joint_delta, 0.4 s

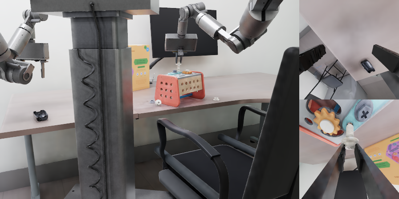R joints 157 -73 -130 -66 26 91 -151, 685 -186 223, 54 11 -84, -17 99 2, 18. L joints 56 72 -87 -105 -13 142 -21, 411 549 170, -2 2 -100, 4 -100 -2, 96. Camera -810 -273 369, 96 16 -24, 17 -99 -1

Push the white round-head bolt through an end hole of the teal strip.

R498499498504499494501482
